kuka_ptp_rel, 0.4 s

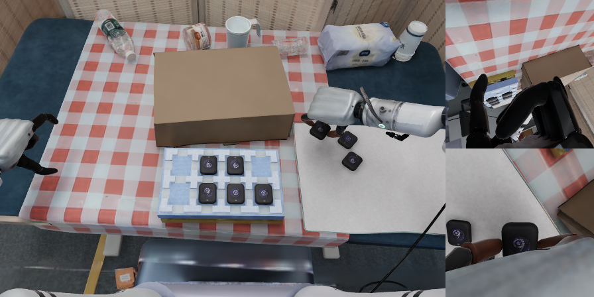R joints 57 -69 -9 -74 -104 44 -8, 441 -245 89, -1 0 -100, 61 79 -1, 39, tips -5 90 127, -14 122 156, -17 76 90, -33 82 79, -47 83 64. L joints -12 -69 -2 -90 81 74 6, 353 380 132, 31 -66 -68, 94 9 34, 98, tips 32 70 140, 41 157 143, 33 86 79, 49 84 69, 60 88 52. Camera 13 15 723, 50 -2 -87, 0 -100 2

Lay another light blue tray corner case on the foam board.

R: PTP_REL {A1 -3.35, A2 -7.28, A3 0.88, A4 8.18, A5 2.53, A6 -0.77, A7 -0.91}
R: GRIP(19.5)
